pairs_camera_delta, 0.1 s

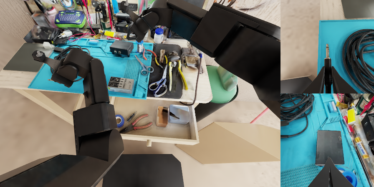R -52 -253 567, -63 18 75, 34 -81 48, 0. L -329 -55 513, -71 29 64, 12 -85 52, 13. Base. Camera 469, 0 -50 -87

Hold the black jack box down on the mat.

R: position x=+0 y=-1 z=+0 rotation rx=+0.0 ry=+0.0 rz=+0.0 | L: position x=+2 y=-3 z=-5 rotation rx=+1.2 ry=-0.2 rz=-0.4 grip=-13
